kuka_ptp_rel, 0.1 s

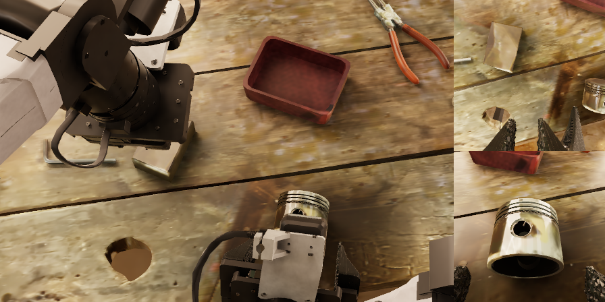R joints 74 119 65 -44 59 98, 228 -49 32, 81 -32 -50, -35 -93 3, 86. L joints -37 108 101 -69 0 -19, 329 63 167, 19 -14 -97, -32 -94 8, 19. Camera -2 6 761, 44 0 -90, -17 -98 -8

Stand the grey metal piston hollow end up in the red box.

R: PTP_REL {A1 -0.31, A2 -0.09, A3 -0.50, A4 1.05, A5 -0.04, A6 -0.82}
R: GRIP(86.4)
L: PTP_REL {A1 0.62, A2 -0.26, A3 0.12, A4 -0.22, A5 -0.13, A6 0.58}
L: GRIP(19.1)
